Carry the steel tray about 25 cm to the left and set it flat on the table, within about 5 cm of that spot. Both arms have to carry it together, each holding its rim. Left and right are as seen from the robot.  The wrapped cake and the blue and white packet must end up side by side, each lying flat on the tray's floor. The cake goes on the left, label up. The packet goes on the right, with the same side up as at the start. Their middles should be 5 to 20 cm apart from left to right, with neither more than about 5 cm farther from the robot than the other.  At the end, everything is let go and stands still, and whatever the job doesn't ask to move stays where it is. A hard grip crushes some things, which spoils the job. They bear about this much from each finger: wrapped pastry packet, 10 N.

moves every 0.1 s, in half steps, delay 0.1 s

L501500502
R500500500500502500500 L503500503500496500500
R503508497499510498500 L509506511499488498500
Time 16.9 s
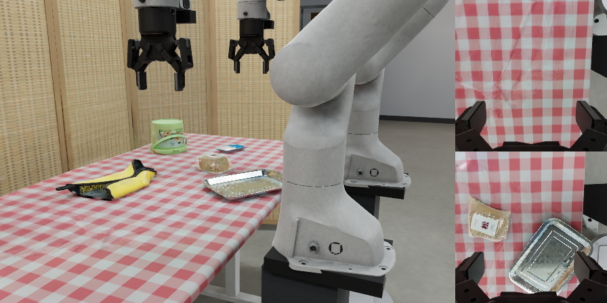C513 R519515578500600498590500456085e626432528 L465518467500600499590500456085e571432415

R504514494499518498500 L516514517499478498500
R509532490499528498500 L528530529498464496500
R511548485500536496500 L536548539499456494500
R514566481500542496500 L540566544499450494500
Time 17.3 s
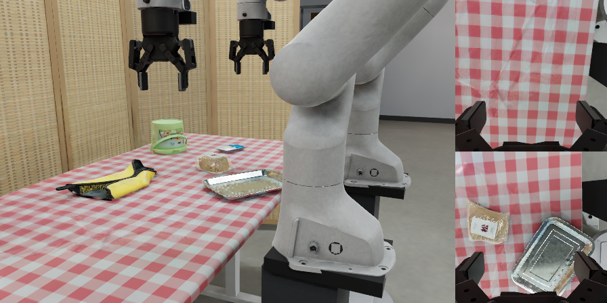C513 R519517578501600498586498449085e625432528 L467519470500600499594499465085e571432415

R514576481501544497500 L539576544498446494500
R514582481501546497500 L538582543498444494500
R514582481501546497500 L537582541498444494500
R516582480501546497500 L535582542498444494500
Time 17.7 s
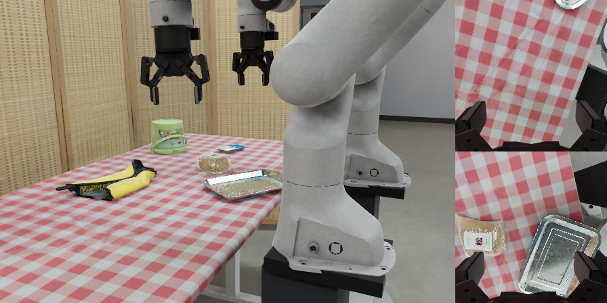C513 R521526576503600498574496433085e623431526 L473528476504600498599496490085e570431418

R514580483501546497500 L535582542498444494500
R514580483501546497465 L535582542496444495465
R514580483501546497465 L535582542496444495465
R514580483503546497468 L535580542496444495468
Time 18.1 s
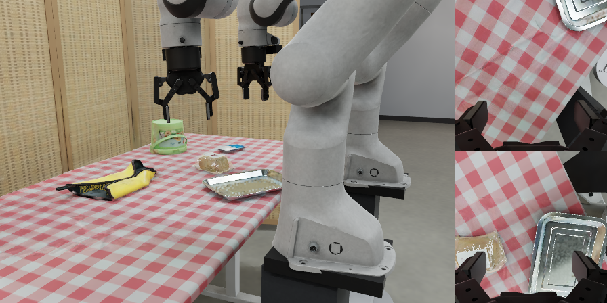C513 R522537574505600497558495418076e619430525 L479538482506600497598494517078e567429423

R516580482503546497478 L535580542496442495477
R516578482503546497488 L535582542494442496487
R516578482503546497500 L535582542493444494500
R515578485504546498500 L537582541493444494500
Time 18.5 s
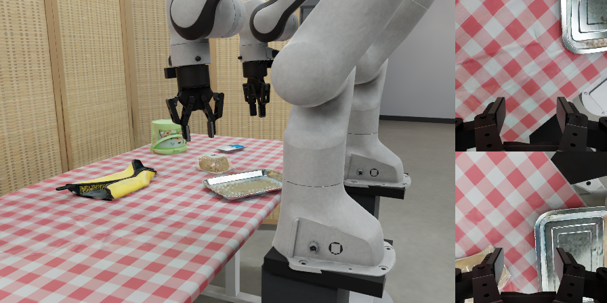C513 R524547571507600497539495408049e614428526 L484548489509600496590494543050e562427428

R515580485503546497500 L538582543495444493500
R517580484503546497500 L538582543493444494500
R517580484505546496500 L538584543493444494500
R515580485505546496500 L538584543493442494500
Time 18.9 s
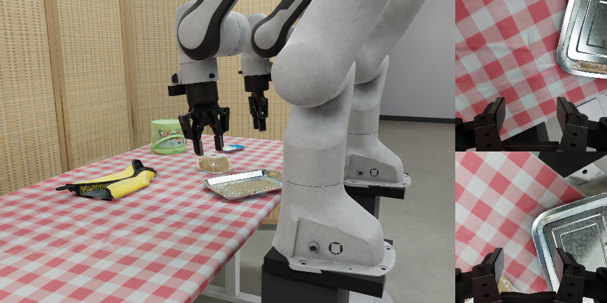C513 R526558569508600497518495402049e607426528 L490558495511599495576495565050e555425434

R514580483505546496500 L539584544493442494500
R516580482503546497500 L539582546492442492500
R516576482502544495500 L537578547492446492500
R514558487503534497500 L528560540497460493500
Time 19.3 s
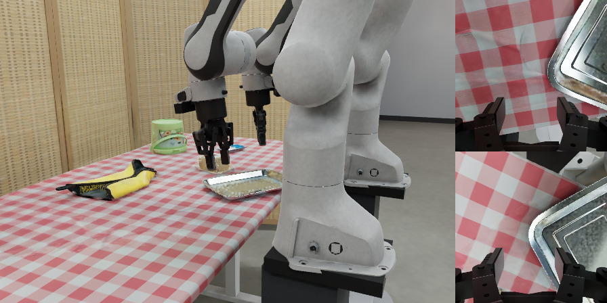C513 R527568567510600497496498400049e597425532 L495568500513599494555498583050e545425441

R511552489501528497500 L522554536497466493500
R509544492502524499500 L515548530496470495500
R509540492504522498500 L514544527496474495500
R509536492504520498500 L513542525497478497500
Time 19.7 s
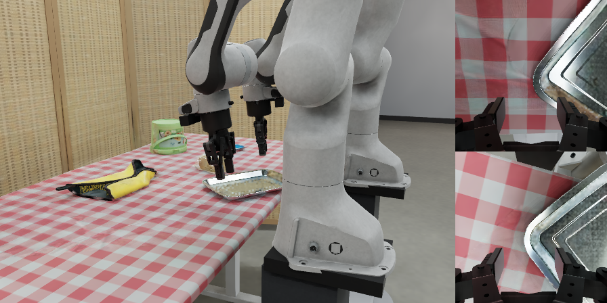C513 R528575566511599496483498401049e589424537 L499575504516599495540498592050e536425446

R510528493504514498500 L510532519497484497500
R509524496504510498500 L507530517498488496500
R510522498504508498500 L506528515499490498500
R509522501504508498500 L505528513499490498500
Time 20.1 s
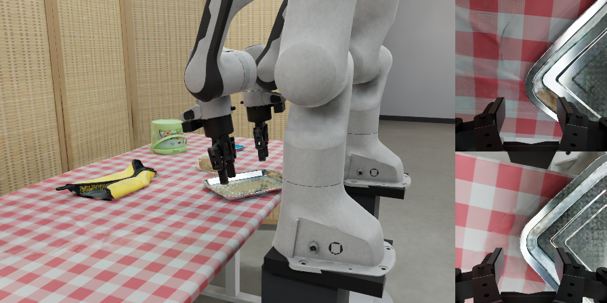C513 R529579565511599495476498403049e584424540 L500578506518598494533499594050e530426449

R509524501504508498500 L507528510499490498500
R508522499504506498500 L507526510499492498500
R508520499 L504524509499494498500
R506516498 L501520508
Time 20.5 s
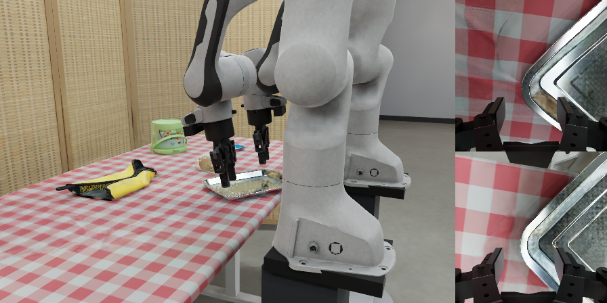C513 R529582565512599496473499404049e581425542 L501581507518598495529500596050e526427450

R504510498 L501516506
R504506500 L498514505
R503504501 L498512505
R503504501 L497512503
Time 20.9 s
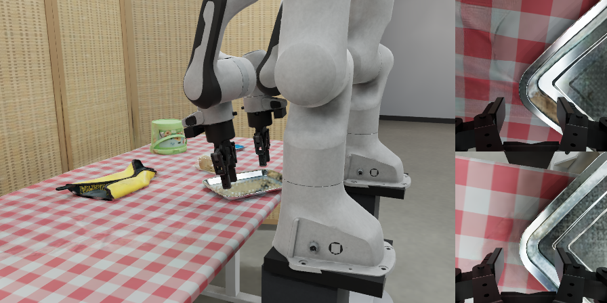C513 R529583565512599495473499404049e580425544 L501582507518598494529500596050e524427451

R503504501 L497512503
R504504498 L499510503
R504502498 L499508503
R504502500 L501504502
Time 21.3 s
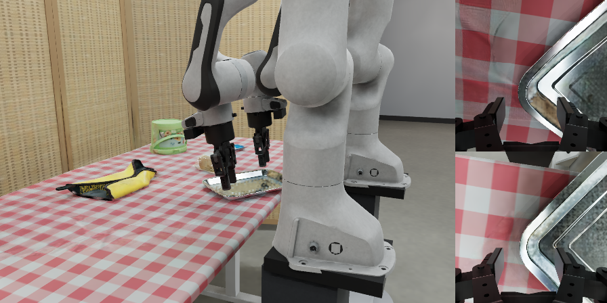C513 R529583565512599496472500404049e579425544 L501583508518598495528500596050e523428452

R504500500
R504500500
hold
hold
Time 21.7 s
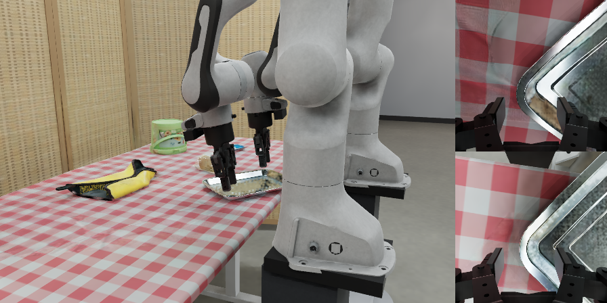C513 R530584565512599497472500404049e579425544 L501583508519598495528500596050e521428452

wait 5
R501504502 L498502496
R501508502 L499508494
R501518502 L499518492
R501526502 L499524492
R501530497 L502530490
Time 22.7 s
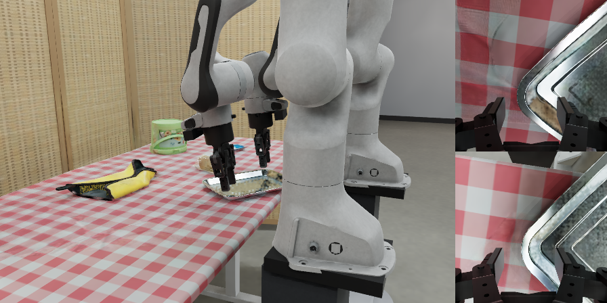C513 R530584565511599498473501404049e579425545 L500584508518598495528500596050e521428452

R500532496 L505532491
R500530496 L508532492
R497524497 L509526496
R496522500 L510524498
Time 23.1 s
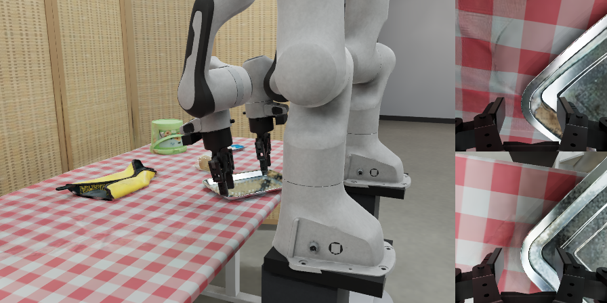C513 R530587565512599498473502404049e575426550 L500587507518598495528500596050e517430453

R494522502 L510524498
R493518505 L508520499
R493514505 L508516499
R492510506 L506512499
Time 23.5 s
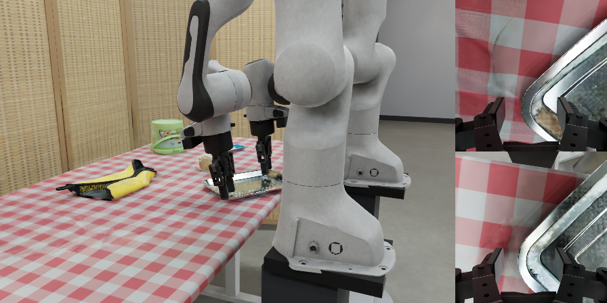C513 R531589564511599498473501404049e573427552 L500589507518598495528500596050e515431454

R490508507 L506510499
R490506507 L504508500
R490506507 L504506500
R493506505 L504504500
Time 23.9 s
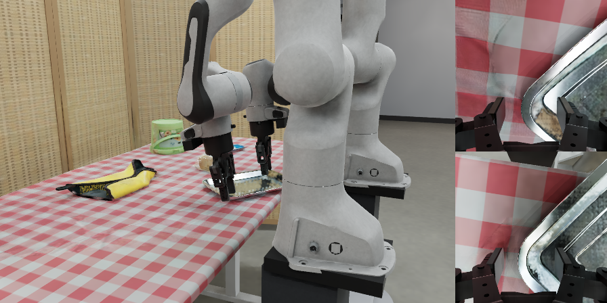C513 R531590564511599498473501404049e572427554 L501590507518598495528500596050e514431455

R494506502
R497504499
hold
hold
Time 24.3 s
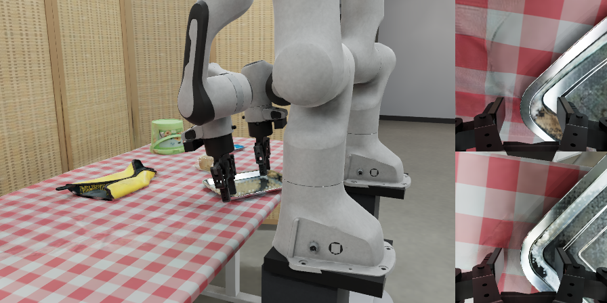C513 R530591565512599496472500404049e571428556 L501590507519598495528500596050e513432455

hold
hold
R503496501
R503496501
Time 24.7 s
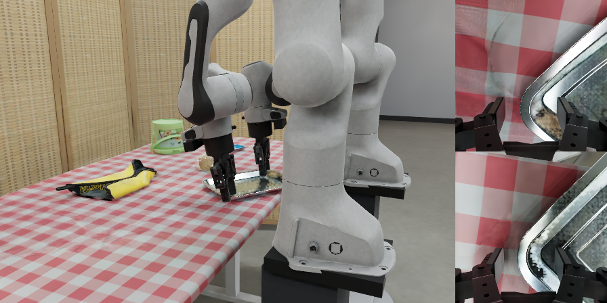C513 R530591565512599496473500404049e571428556 L501590507519598495528500596050e513432455

R503496501
R503496501
R503496501
R503496501500500500460 L498500501500500500460
R503496501500500500460 L498498501500500500460
R503496501500500500460 L498498501500500500460
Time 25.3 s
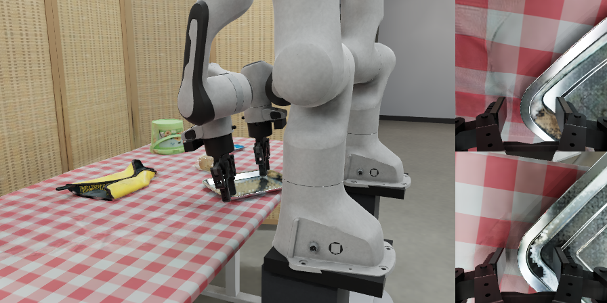C513 R529591565512599496472500404041e571428556 L501590507519598495528500596043e513432455

R504496500500500500464 L498498501500500500462
R506498499500498500474 L500498500500500500472
R508500499499500498476 L502500495498500501479
R506496499499500498476 L502496495498500501479
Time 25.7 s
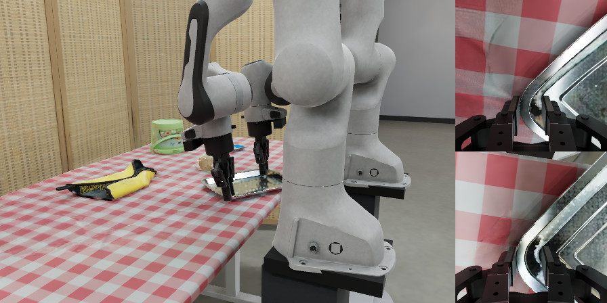C513 R529590565511599497472500404024e571428555 L501590507518598495528499596021e513431455

R506492499499500498476 L502492495498500501479
R504472500 L500472496
R504452500 L500452496
R496436495 L497432488498496501490
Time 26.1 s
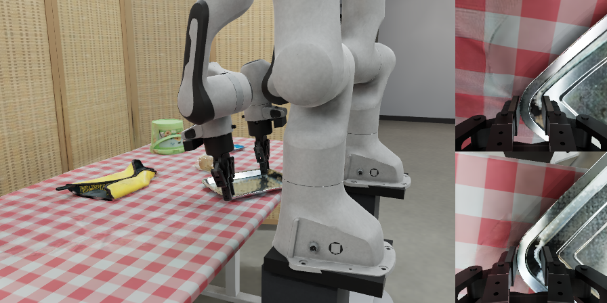C513 R530589565512599495472498404023e573427552 L501589507519598495529499596021e515431455

R487424490505496502490 L496420480498494501490
R468436466506490504490 L486430452498490501490
R452452444506486504490 L478446427499486503490
R458472448505488502490 L480464432499488503490
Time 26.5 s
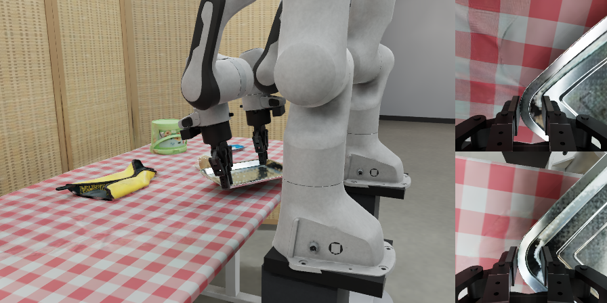C513 R527581563512599495474499404023e581425541 L499581505519598495527499596021e525427450

R453486440502490499490 L478478422498486501490
R447494436501492497490 L474486420498486501490
R441500432499490498490 L470490415499484498490
R433502424498488496490 L469492407499484498490
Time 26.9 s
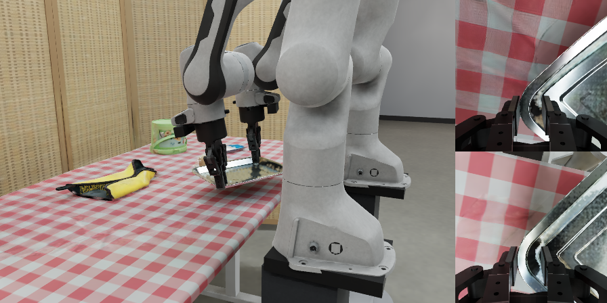C513 R521577554510599498480500402022e583425537 L496579495518598496522500598022e533425446

R429506421498488496490 L467492403499482498490
R430506423498488496490 L470492404499482498490
R430508423498486496490 L470492404499482498490
R430508423498486496490 L471492406499482498490
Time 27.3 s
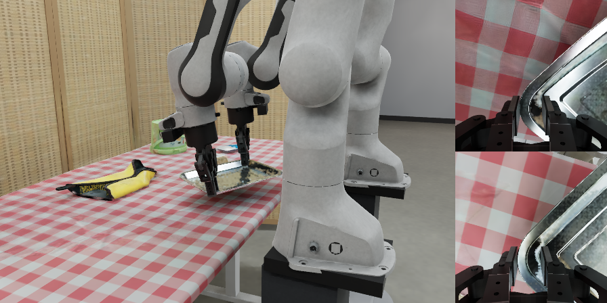C513 R512577544510599499487500401022e579425539 L490579483519598497516500599022e535425443

R431508425498488496490 L472492408500482500490
R430510423498488496490 L472492408500482500490
R429510421499488494490 L469492407500484500490
R430510423499488494490 L470492409500484500490
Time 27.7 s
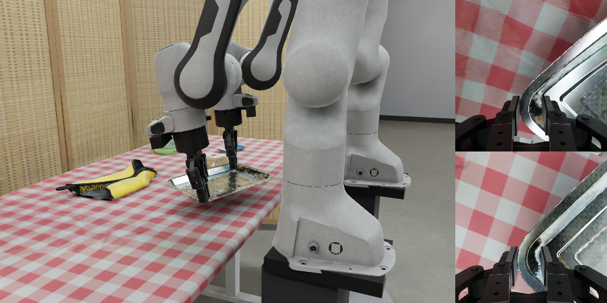C513 R503577533510600500494500400022e572427542 L486579471519598499508499600022e536424441

R429514421498488494490 L468494409498484501490
R429516421498488496490 L466496410498484501490
R436518432498490496490 L471496421498486501490
R443530444500492496490 L474508435498488501490
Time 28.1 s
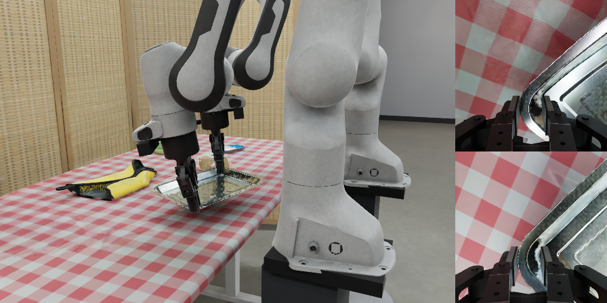C513 R494576522510599500501500400022e564429545 L481579458519598501500499600022e536424439

R453540455500494496490 L480518448498490501490
R464540472e435534500 L485520465498494501490
R477548486e439532495 L490530481
R485550496 L492534491
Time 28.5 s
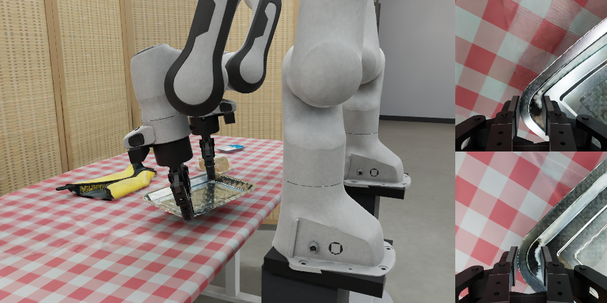C513 R488579515511599500505499400022e557433546 L479580451519598501496500600022e533424438

R488550498 L491536495
R487548501 L492532497
R486546502e459524491 L490528498
R484542503e461524486 L489526500
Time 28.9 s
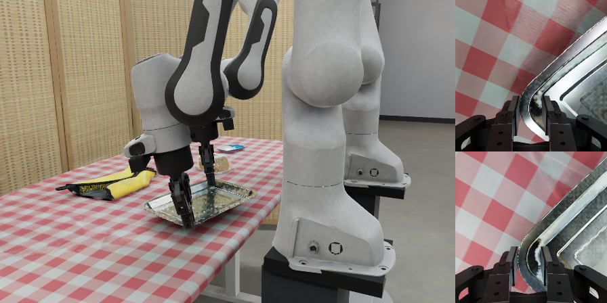C513 R489583514513599500506500400022e553435545 L479584450519598500496500600022e526425438

R484542503 L489524500
R486540502 L491524499
R486538502 L491520499
R486534504e470520485 L491518499
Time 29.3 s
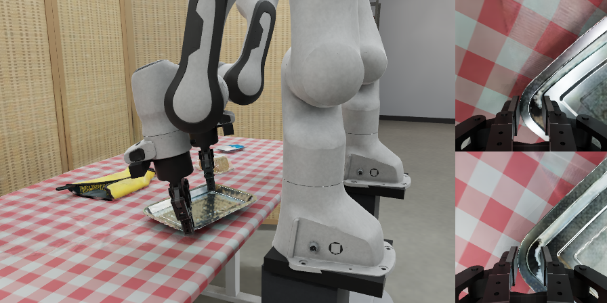C513 R489586514512599501506500400022e551436543 L479587450519598500496500600022e521426438

R484530503e474518485 L491512499
R484526503 L491510499
R484522503 L493506499
R484522503 L493504499
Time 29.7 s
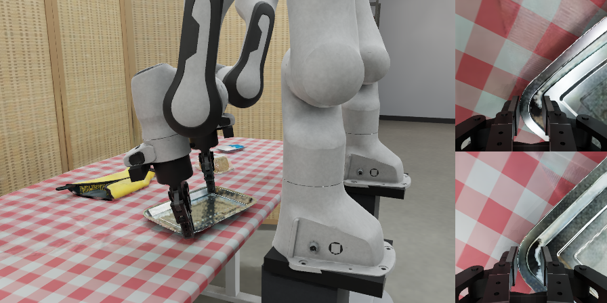C513 R489587514513599501505501400022e550436541 L479589450519598500497500600022e518427438

R484522504 L493504499
R486520504 L495504498
R490518502 L497504499
R494512502
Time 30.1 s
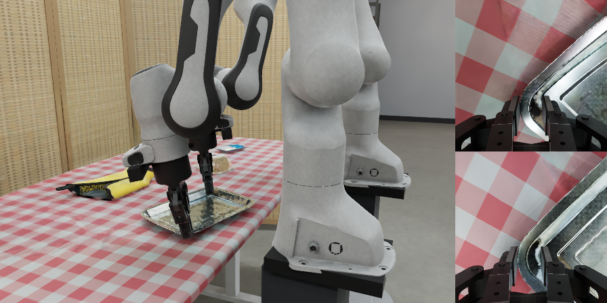C513 R487588514512599501505500400022e549437541 L478589450519598501496500600021e517427437

R496506502
hold
R499496503
R501496502
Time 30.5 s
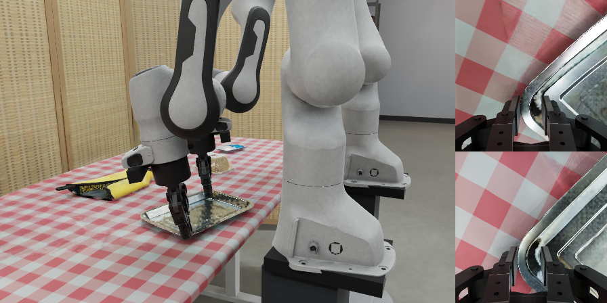C513 R487590514513599500505499400022e547439541 L478589450519598501495500600021e516427437

R501496502
R501496502
R501496502
R501496502
R501496502
R501496502
R501496502
R501496502501500502528 L502498499500500500529
R501496502501500502528 L502498499500500500529
R501492502501500502528 L502494499500500500529
R503488501500498500519 L502490499502500499521
